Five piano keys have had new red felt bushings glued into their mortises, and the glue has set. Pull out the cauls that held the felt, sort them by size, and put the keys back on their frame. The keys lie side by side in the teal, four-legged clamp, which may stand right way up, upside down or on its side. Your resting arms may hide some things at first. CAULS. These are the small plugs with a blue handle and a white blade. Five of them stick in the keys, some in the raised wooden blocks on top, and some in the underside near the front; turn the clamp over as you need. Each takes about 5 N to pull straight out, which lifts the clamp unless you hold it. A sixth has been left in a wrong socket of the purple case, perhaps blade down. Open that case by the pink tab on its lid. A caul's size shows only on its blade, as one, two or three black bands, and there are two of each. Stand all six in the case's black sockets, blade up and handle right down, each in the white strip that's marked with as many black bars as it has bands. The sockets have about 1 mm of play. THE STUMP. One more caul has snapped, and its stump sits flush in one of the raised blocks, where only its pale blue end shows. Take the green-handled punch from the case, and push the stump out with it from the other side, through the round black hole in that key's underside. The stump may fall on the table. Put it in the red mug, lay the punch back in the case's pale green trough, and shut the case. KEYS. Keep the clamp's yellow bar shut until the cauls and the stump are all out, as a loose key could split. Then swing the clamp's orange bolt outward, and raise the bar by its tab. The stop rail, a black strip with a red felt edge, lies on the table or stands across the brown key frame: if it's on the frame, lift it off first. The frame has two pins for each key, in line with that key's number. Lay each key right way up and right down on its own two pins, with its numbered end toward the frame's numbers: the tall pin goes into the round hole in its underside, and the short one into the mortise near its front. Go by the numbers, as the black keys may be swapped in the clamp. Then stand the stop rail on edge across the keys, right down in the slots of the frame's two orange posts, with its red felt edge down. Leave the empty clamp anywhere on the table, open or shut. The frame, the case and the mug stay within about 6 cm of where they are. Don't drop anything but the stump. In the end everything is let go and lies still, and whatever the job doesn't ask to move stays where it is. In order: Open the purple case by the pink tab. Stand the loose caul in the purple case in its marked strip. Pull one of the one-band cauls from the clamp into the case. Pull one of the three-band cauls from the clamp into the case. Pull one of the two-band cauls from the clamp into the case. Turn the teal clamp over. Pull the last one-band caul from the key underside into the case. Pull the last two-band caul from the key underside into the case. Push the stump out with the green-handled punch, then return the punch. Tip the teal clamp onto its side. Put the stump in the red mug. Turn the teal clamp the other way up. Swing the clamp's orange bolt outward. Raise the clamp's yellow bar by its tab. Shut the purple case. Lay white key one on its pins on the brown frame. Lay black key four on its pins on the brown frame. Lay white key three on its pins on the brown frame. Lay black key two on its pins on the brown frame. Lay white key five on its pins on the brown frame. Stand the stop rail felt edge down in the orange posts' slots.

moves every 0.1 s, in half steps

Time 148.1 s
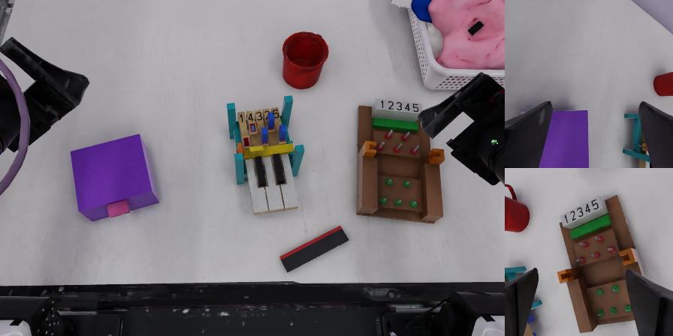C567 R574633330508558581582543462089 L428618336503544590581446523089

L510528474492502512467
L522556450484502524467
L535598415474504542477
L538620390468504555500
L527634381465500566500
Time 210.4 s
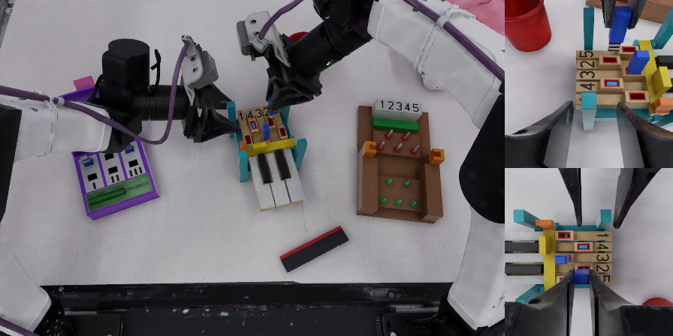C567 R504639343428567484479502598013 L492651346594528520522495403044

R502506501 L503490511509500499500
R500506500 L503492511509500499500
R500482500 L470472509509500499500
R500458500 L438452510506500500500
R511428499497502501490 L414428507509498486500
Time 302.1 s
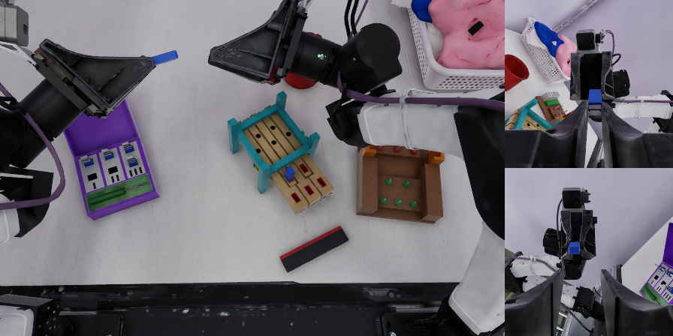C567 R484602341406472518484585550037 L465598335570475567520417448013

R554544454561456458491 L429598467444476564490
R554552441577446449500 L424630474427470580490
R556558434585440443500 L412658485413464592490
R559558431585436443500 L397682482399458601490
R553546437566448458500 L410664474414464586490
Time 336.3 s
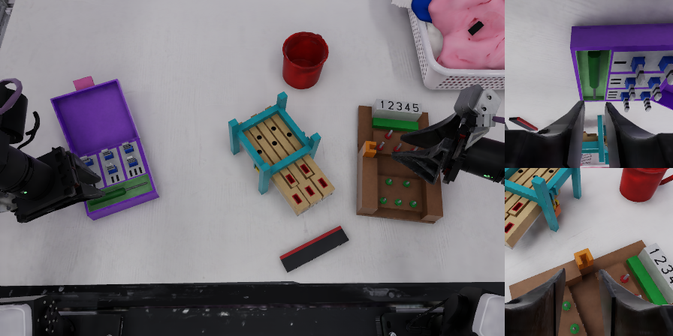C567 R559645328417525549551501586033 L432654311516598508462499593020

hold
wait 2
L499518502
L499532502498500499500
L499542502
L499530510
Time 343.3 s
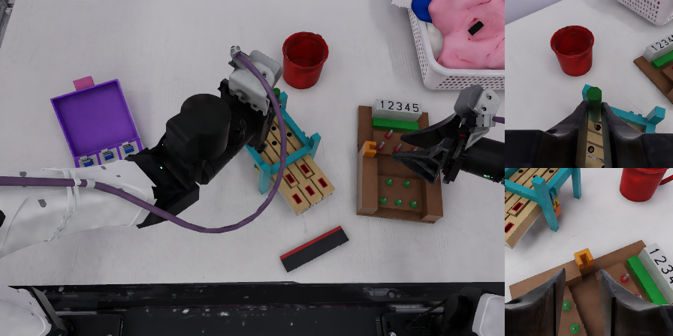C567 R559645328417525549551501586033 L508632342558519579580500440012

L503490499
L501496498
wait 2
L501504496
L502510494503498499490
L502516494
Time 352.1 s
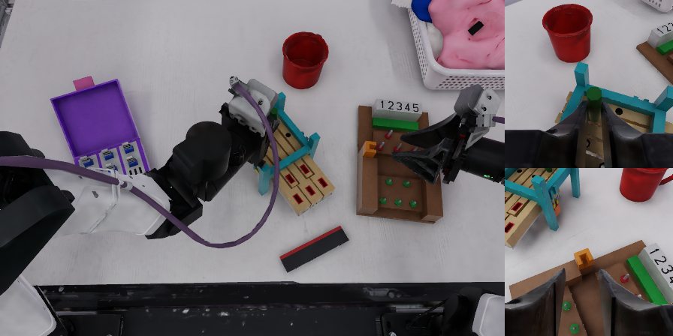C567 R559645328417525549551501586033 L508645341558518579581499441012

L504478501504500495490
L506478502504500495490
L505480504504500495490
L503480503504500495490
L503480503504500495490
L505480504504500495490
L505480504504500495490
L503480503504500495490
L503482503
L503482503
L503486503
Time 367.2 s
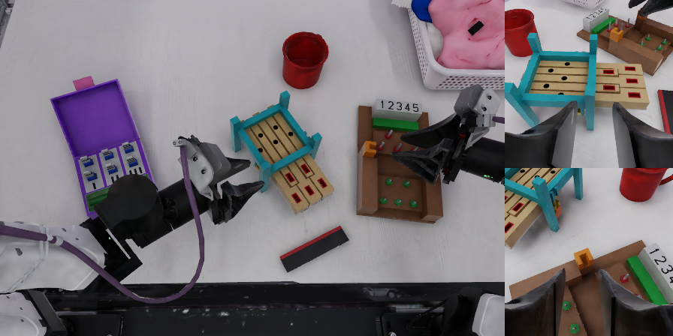C567 R559645328417525549551501586033 L500640314583507555555497417035

L502486501
L500496500
hold
hold
hold
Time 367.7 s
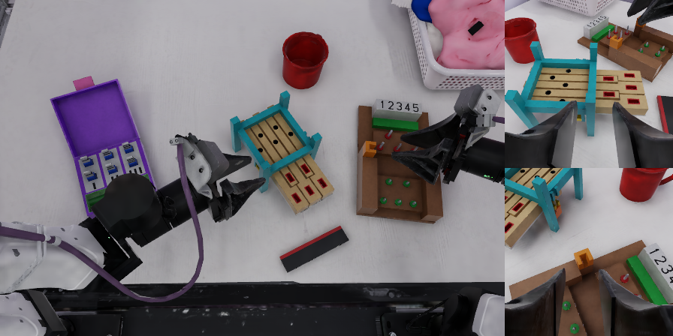C567 R559645328417525549551501586033 L501638314583505555555497417035

L501506498
L501506498
L500506500
L497506501
L497506501
hold
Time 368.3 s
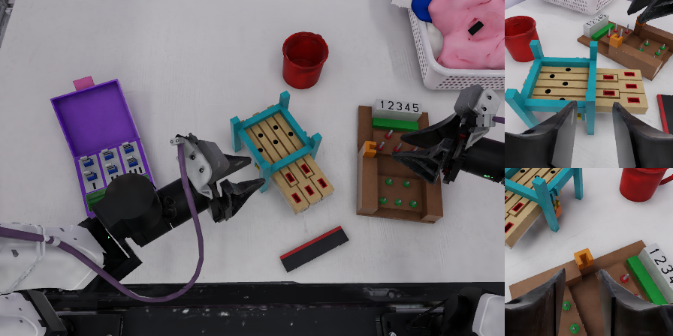C567 R559645328417525549551501586033 L501639314583506555555497417035

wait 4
L508508509499504504500
L513516519500510508500
L514516517500510508500
L507524511497508510500
L510536501497508510500
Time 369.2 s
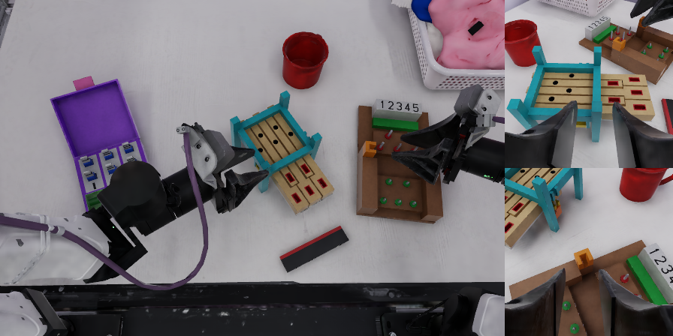C567 R559645328417525549551501586033 L502638317584506554554498416035

L516540503498506508500
L519540506498504506500
L517528505
L515512505
L514504509507502498500
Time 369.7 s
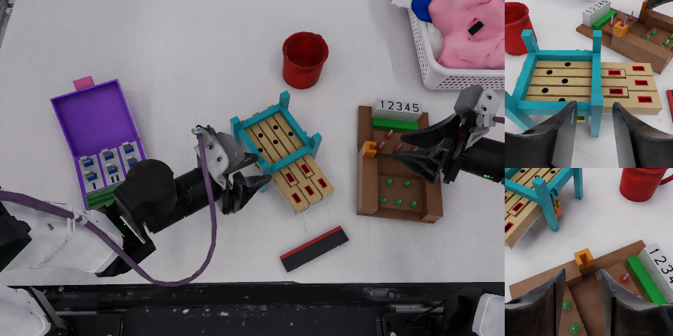C567 R559645328417525549551501586033 L504645318584511553554497416035

L516506509505502497500
L516510509505502497500
L517512507
L511508504
L508504500
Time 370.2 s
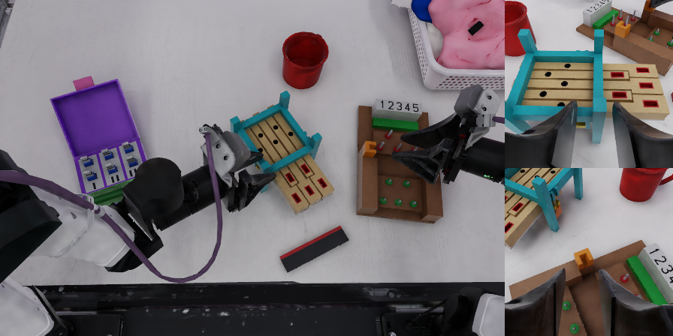C567 R559645328417525549551501586033 L506647320584511553554497416035

L506498500
L506498500
L505502497
L505504497
L505504497
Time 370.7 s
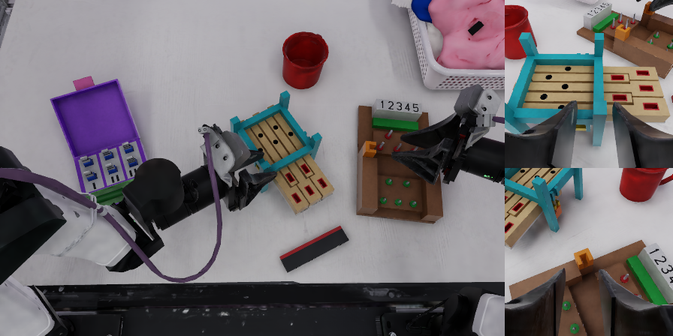C567 R559645328417525549551501586033 L506647320584510553554498416035

L503502497
L503498497
L503498497
hold
hold
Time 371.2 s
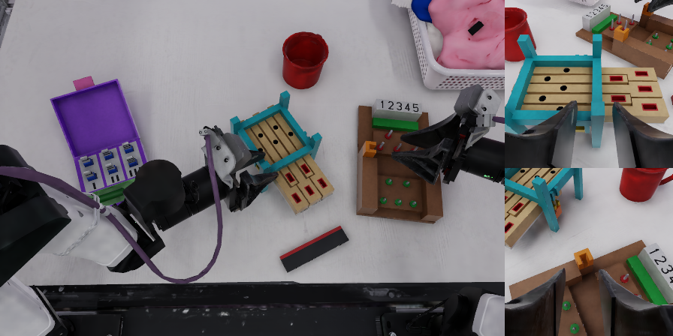C567 R559645328417525549551501586033 L507647320585509553553499415035

hold
hold
L500502500499502502464
L500502500499502502464
L500502500499502502478
L497502501497500501489
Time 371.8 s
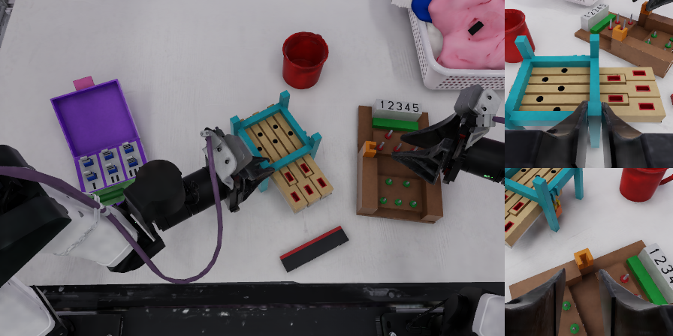C567 R559645328417525549551501586033 L507647320585509552552500415012

L497502501497498501489
L497502501497498501489
L492480504490502512490
L487460508485504522490
L477446505475508540490
L468440503469514551490
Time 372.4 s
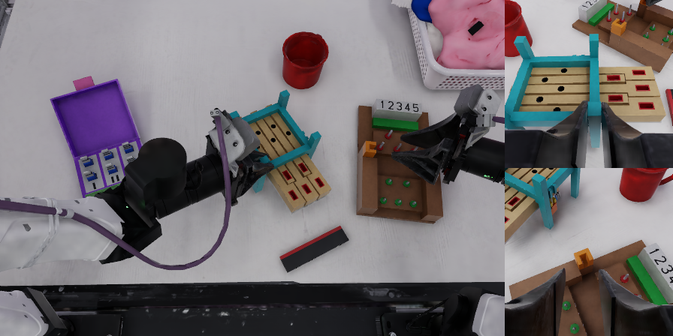C567 R559645328417525549551501586033 L506642320584524548550498414012

L466444500469516559490
L468454496470520564490
L465470485470522568490
L462482480468524570490
L460496479469524572490
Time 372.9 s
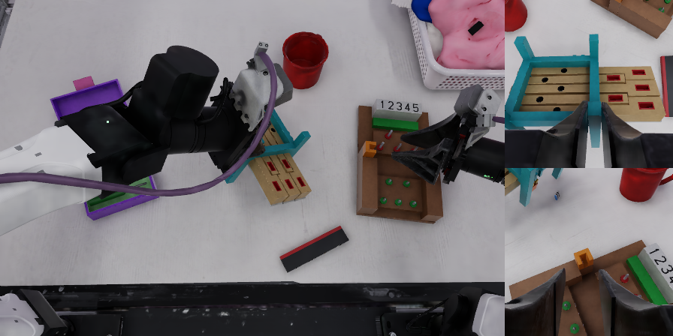C567 R559645328417525549551501586033 L503632322571562533543498410012

L460508481469524572490
L457516478472524575490
L454516479475522574490
L455516476479524575490
L455518469479524575490
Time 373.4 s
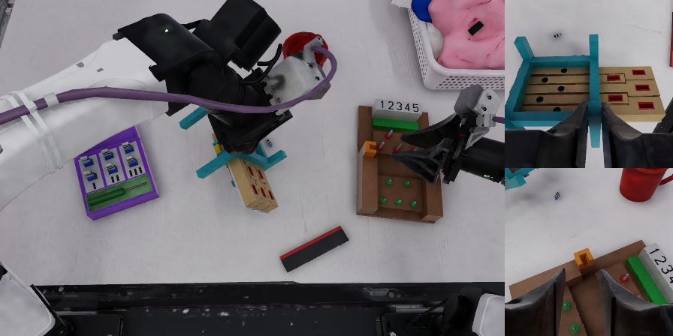C567 R559645328417525549551501586033 L499635322541591512534497406012

L449526467480524578490
L442534465481522580490
L437536466482520578490
L433532466483518574490
L441512473489514555490
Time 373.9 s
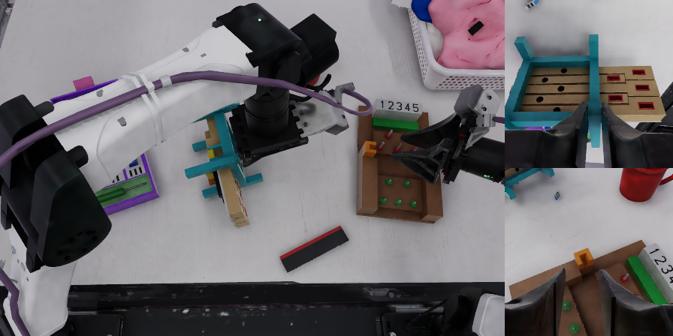C567 R559645328417525549551501586033 L497643319505600499524498403012

L446496477492510537490
L453482481497506524490
L462478486498506518490
L468480488500504515490
L470480489500504515490
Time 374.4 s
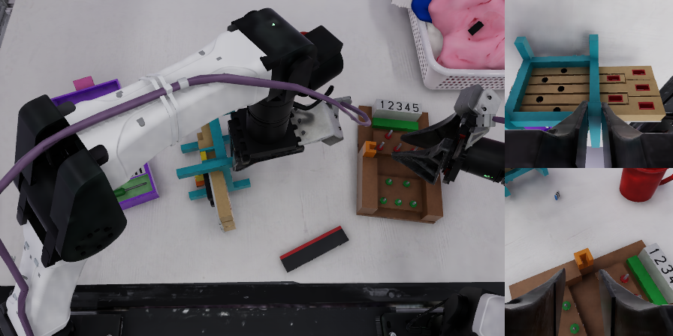C567 R559645328417525549551501586033 L494644318496600498522498402012

L473484487498504512490
L478486489497504510490
L486488491498502506490
L493490496
L497494497
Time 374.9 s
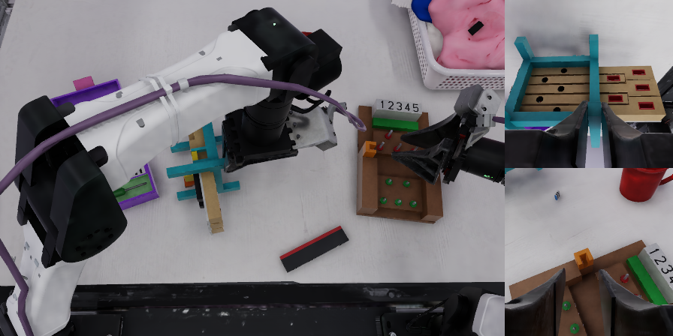C567 R559645328417525549551501586033 L491642317490599496520499402012

L501496498
hold
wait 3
L503508499501500498490
L503516497501502498490
L504522495
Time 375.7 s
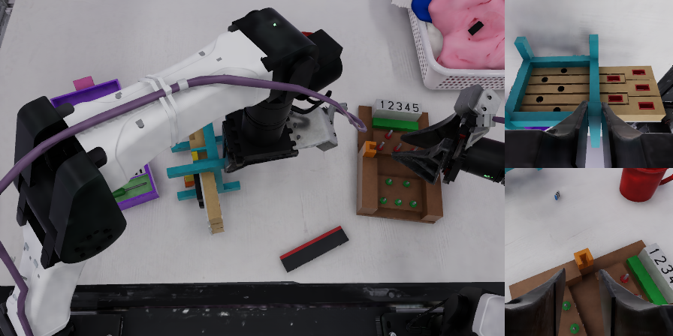C567 R559645328417525549551501586033 L491642316490600497520499402012

L502530494500504500490
L502532494
L503532497498504499490
L503530499
L502528501
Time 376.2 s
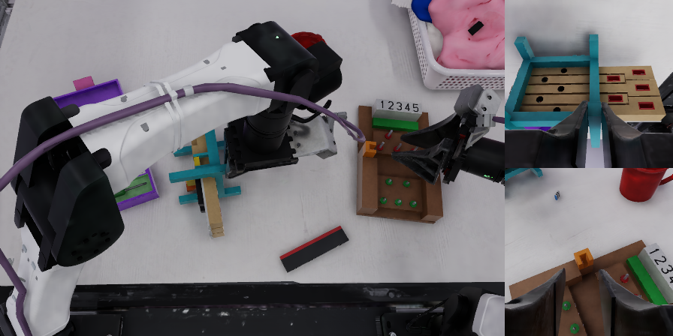C567 R559645328417525549551501586033 L491646315490599497518499402012

L500522500
L500518500
L500514500
L499512497
L497512497
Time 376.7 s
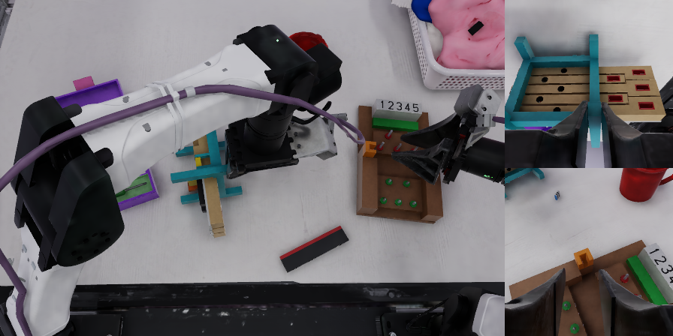C567 R559645328417525549551501586033 L492647316491600497518499402012

L497512497
L497510497
L500506500
L500504500
L500504500
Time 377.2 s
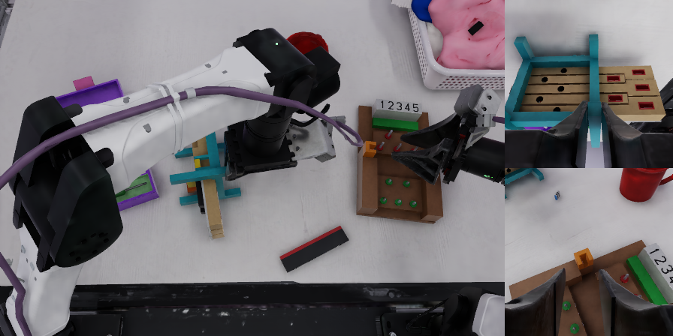C567 R559645328417525549551501586033 L491648315490599497518499402012

L502504501
L502504501
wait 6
L500502500499500502525
L500502500499500502525
L500502500499500502522
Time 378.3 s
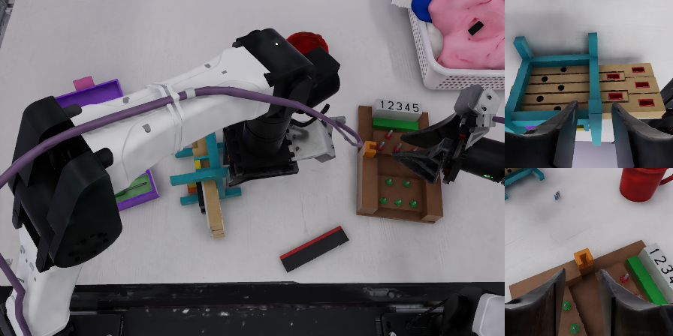C567 R559645328417525549551501586033 L491648315490599497517499401035

hold
hold
hold
hold
L502502501
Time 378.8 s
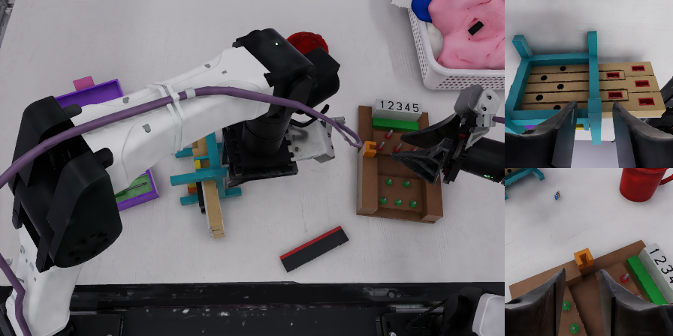C567 R559645328417525549551501586033 L491648315490599497517499401035

L504504501
L504504501
L502506501
L502492501
L504476499
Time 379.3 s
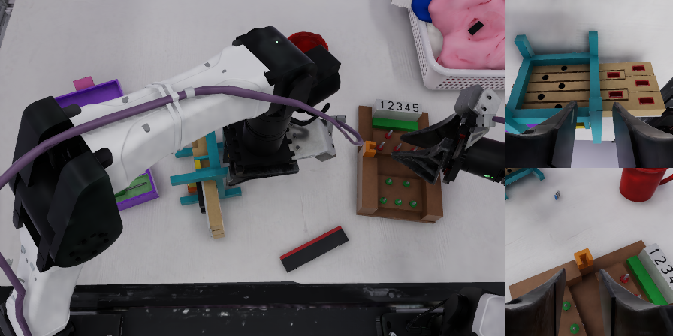C567 R559645328417525549551501586033 L491647316490599497517499401035

L506452500500500492500
L505436497502500486500
L484450491506500462500
L467460485509500438500
R472502510494506494500 L450466485514500408500
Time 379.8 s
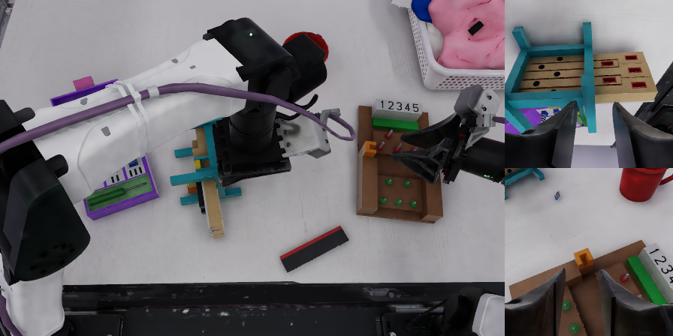C567 R559645328417525550552502586033 L486642312502600497518497402035

R442506518486512485500 L458464501524498384500
R400512532477520474500 L479474514530500371500
R379514546473530466500 L493482517533506368500
R377520560468544461500 L501480517535510368500
R383520572467554458500 L500472515539514368500
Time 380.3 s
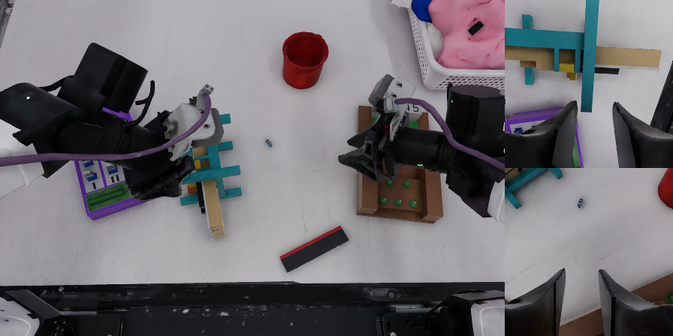C567 R533648328422547543551506586033 L470641310561578512527493404035

R390512591470560455500 L495460511542516366500
R392516592471564453500 L489450503546518366500
R407548576470560455500 L490444497546520380500
R421576559471556458500 L493438489547522395500
R454586540480546464500 L502432488542524425500
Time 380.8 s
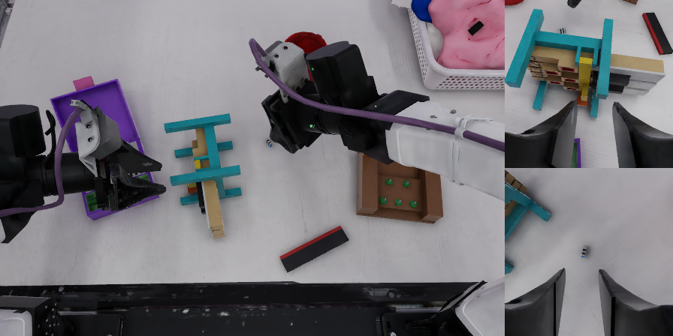C567 R508655341447572545569505572033 L464641313594525525528491404035

R473576532486538472500 L501444484534522446500
R493538523497528484500 L495460475525518462500
R496504526504520493500 L494468471520516475500
R497488522508514496500 L497470470518514483500
R493486521509510499500 L500474473518512491500
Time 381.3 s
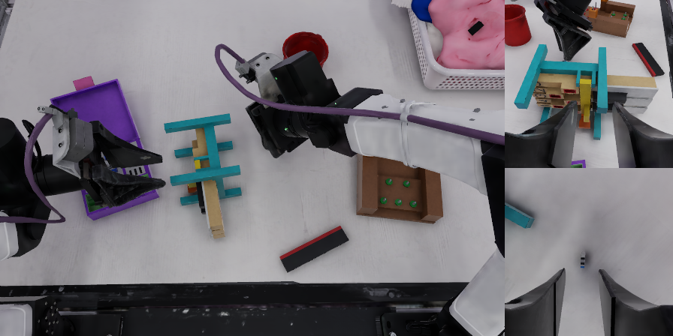C567 R506664342460579545577503563033 L464636313597505522522495403035

R492486518507506498500 L501484477512510495500
R493488517507506498500 L499492477507508498500
R491490514506504500500 L498500479503506499500
R496498507 L498500480
R499504502 L499502483
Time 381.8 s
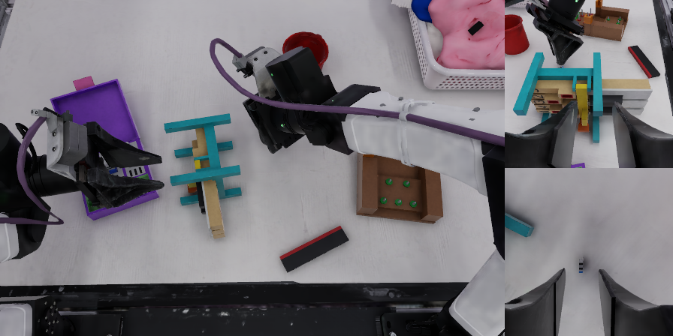C567 R506662344461578548579501562033 L464635311598503519519498402035

L500500487
L500500494
hold
hold
hold
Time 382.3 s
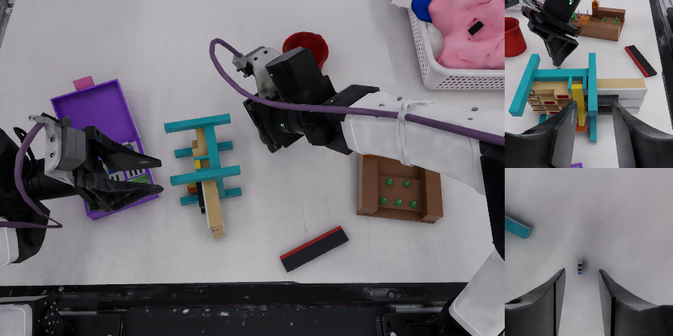C567 R506662344462578549579500561033 L464634310598503518518499402035

hold
hold
R501502496
R501502496
R499522496498506499500 L509516505501498498500
R497538497498510499500 L516528509
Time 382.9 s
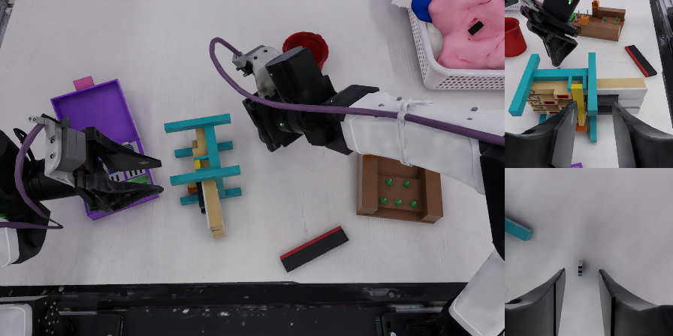C567 R505662345461577550579501561033 L464636310598503518518498402035

R497538495498510499500 L516528509
R502532494499508497500 L513508510
R507514498501506498500 L510490509511498499500
R506510502 L517502507506498500500
R506516500 L523514507
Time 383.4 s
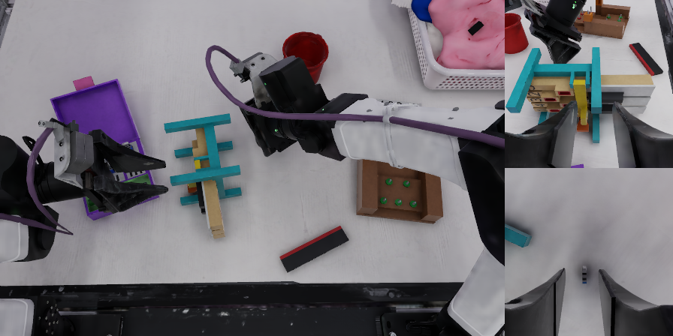C567 R504666344462577551581501559033 L466639311598502519519499402035

R508522496 L528522505
R508524496 L523518507
R508522496 L518512508
R508520496 L518510510
R508518496 L518512508
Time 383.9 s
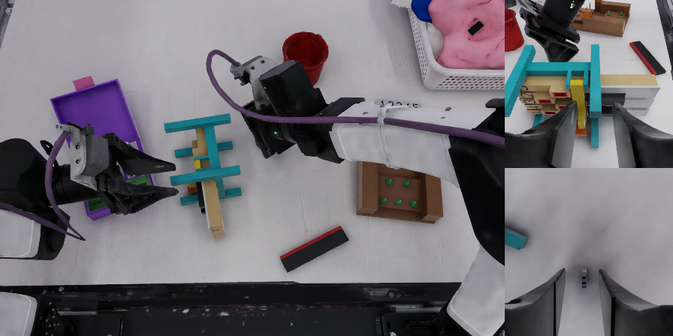C567 R504668345462577551581501558033 L469642311598502519519498402035

R508520494 L519514506
R508520494 L519512506
R510518495 L515508505
R508514494 L511504504
R508512496 L510500503
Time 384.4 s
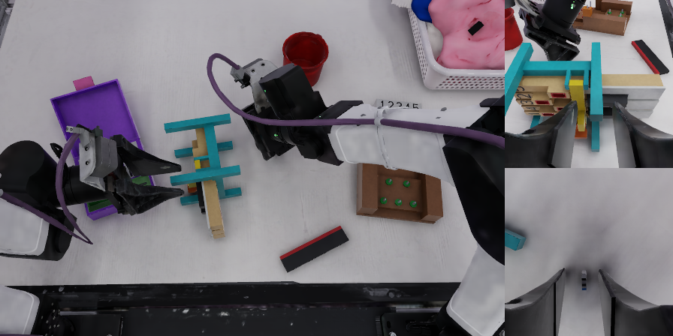C567 R504670344462577551581501558033 L470644312598502520520499402035

R508510496 L508500502
R508510494 L508502500
R508510494 L506502500
R506508495 L504502501
R506506495
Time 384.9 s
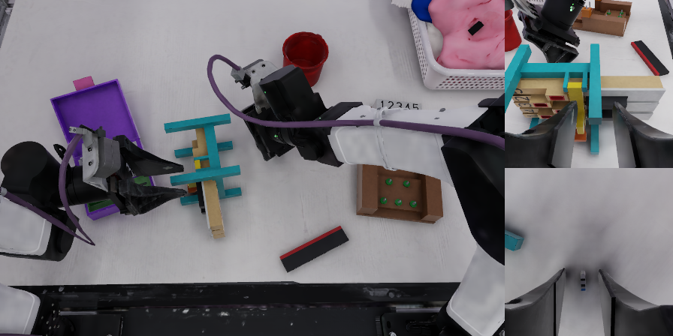C567 R504670344463577552582500558033 L471644312598502519519499402035

R506506495
R506506495
R506506495
R506506495
R506506495
R506506495
R506506495
R506506495
R506506495497500497467
R506506495497500497467
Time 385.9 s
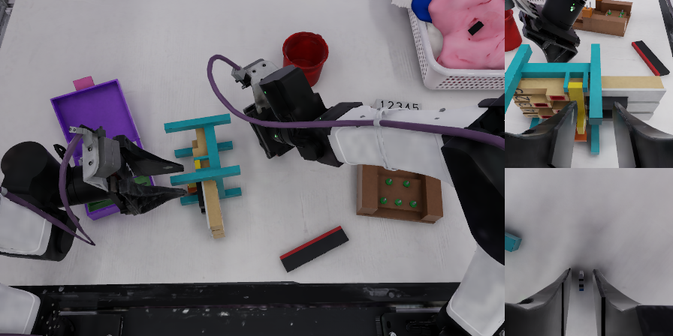C567 R504670345464577553582500557021 L471644312598502520520499402035

R504506495496500499479
R500506494
R500506494
R502506494
R502490494
R500476494
R500436494
R499394496
R498348499
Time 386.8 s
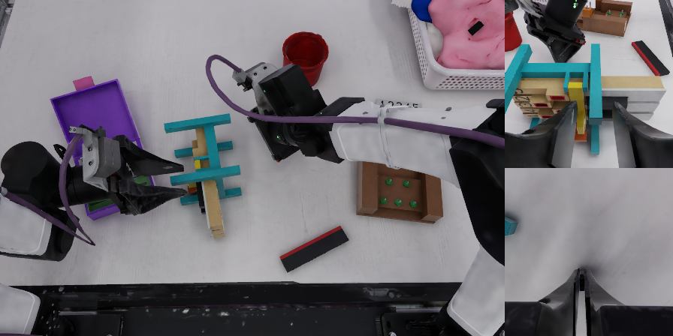C567 R507670342468582548582499557004 L471644312598502519520499402035

R486298517510500509497
R479278533515506513497
R484288533515512513497
R528344565508520507497
R571394595504526501497
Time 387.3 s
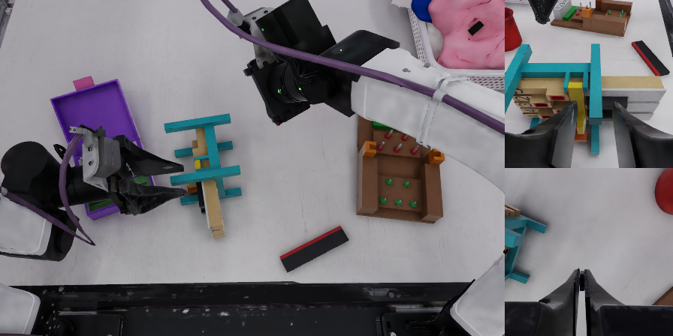C567 R506641345469582547584501554004 L471644312598502519520499402035

R606432631503530499497
R621462655503532499497
R597480646503522499497
R567480634506512502497
R521476620511502504497
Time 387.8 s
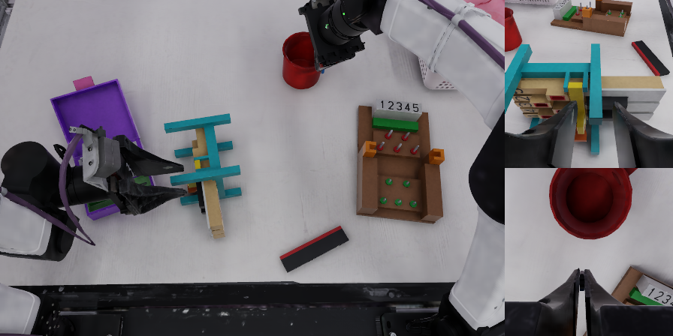C567 R528643370483587546594500534004 L471644312598502519520499402035

R493476611515498505497
R473478599517494505497
R469478593517494505497
R478468571519496506497
R486456552519496506497
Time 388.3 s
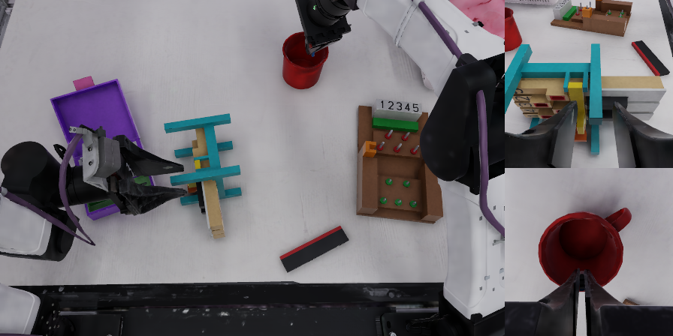C567 R525649382483588544594501534004 L471644312598502519520499402035

R494446534520496504497
R493440536522496505497
R494440538524498505497
R492440539523498507497
R492444537521498507497
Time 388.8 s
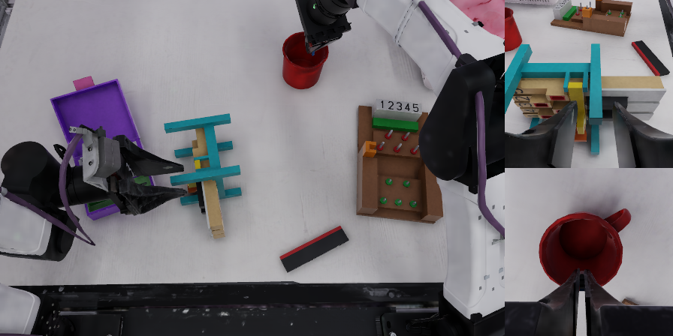C567 R525647383482587545594501535004 L471644312598502519520499402035

R494452532519498506497
R497466522513500504497
R501482511508500502497
R501486503
R502486501
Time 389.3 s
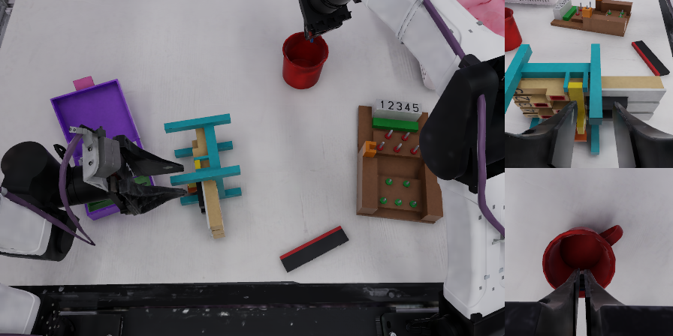C567 R524644387480584551593500536004 L471644312598502519520499402035

R501488498
R501490496
R501492496
R501494496
R501502496
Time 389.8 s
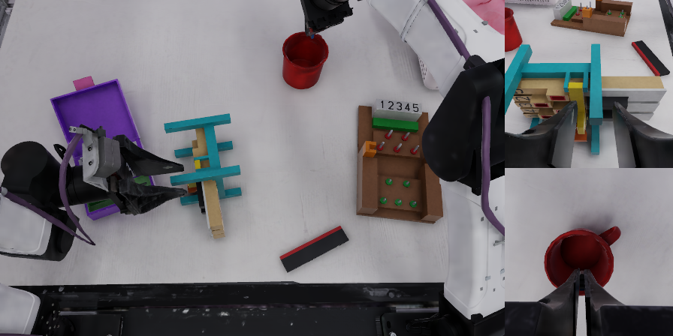C567 R524641387480583552593500536004 L471644312598502520520499402035

R501508496
R501510496
R501510496
R501510496
R501510496
R500528494 L500500500500500500464
R499546491 L500500500500500500464
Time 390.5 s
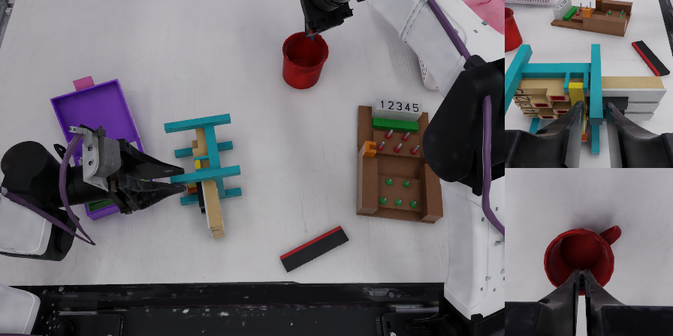C567 R524642387480583552593500536004 L471644312598502520520499402022

R497554491 L500500500500500500478
R494542498 L500500500500500500489
R489512507508500502497 L500500500500500500489
R490490513511500504497 L500500500500500500489
R489490515511500504497 L508478500498502512490
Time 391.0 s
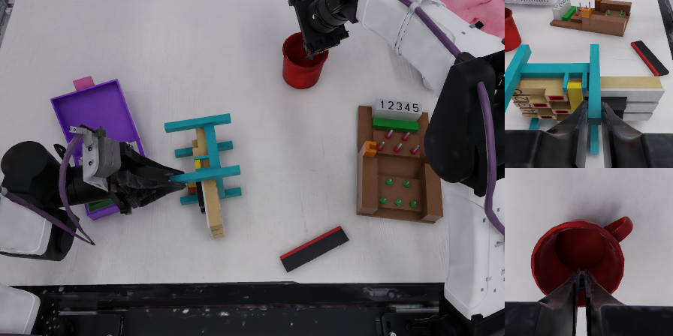C567 R525653384481585549593500536004 L471644312598502519519499402012

R490506512510500503497 L516458501497502524490
R491520508506500502497 L532444499493504544490
R492530506 L539448495490508560490
R491518508 L549466492484508577490
R491510508 L553474483485512589490
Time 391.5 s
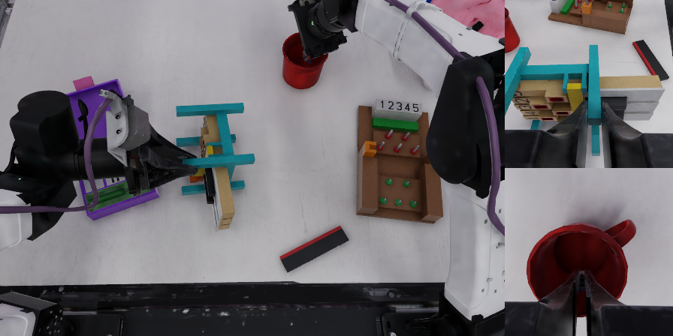C567 R525656385481584550593500536004 L479636315596523516518497402012

R491504508504500501519 L555476473489514597490
R492502506504500501519 L550474467494516599490
R492504504502500501517 L538492472495516595490
R493504502 L521520479495510591490
R493504502 L512536487496506587490
